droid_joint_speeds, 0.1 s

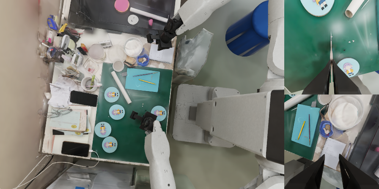R joints -55 -86 90 118 -98 -36 -18, 422 -367 111, 30 22 -93, 26 -96 -14, 40. L joints 68 42 -105 -110 129 26 -59, 451 66 58, 17 -7 -98, -33 -94 1, 6. Camera 483 -13 1214, 0 -6 -100, -99 -11 0

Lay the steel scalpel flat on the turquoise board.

[0.00, 0.00, 0.00, 0.00, 0.00, 0.00, 0.00, 0.55, -0.02, -0.27, 0.09, 0.19, 0.12, -0.02, -0.03, 0.96]
